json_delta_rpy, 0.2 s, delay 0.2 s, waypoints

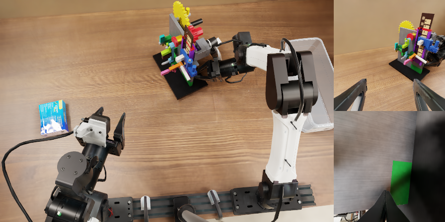R 419 -81 55, 3 94 -34, 23 -34 -91, 0. L 217 170 243, 93 -34 -14, -34 -94 0, 57. Camera -41 47 891, 37 -2 -93, -8 -100 -1

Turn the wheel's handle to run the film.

{"right": {"position": {"x": -21.1, "y": 28.5, "z": 7.9}, "rotation": {"roll": 3.3, "pitch": 2.2, "yaw": 3.4}}, "left": {"position": {"x": -0.7, "y": 0.2, "z": 0.7}, "rotation": {"roll": 0.0, "pitch": 0.1, "yaw": -0.6}, "grip": 0.61}}
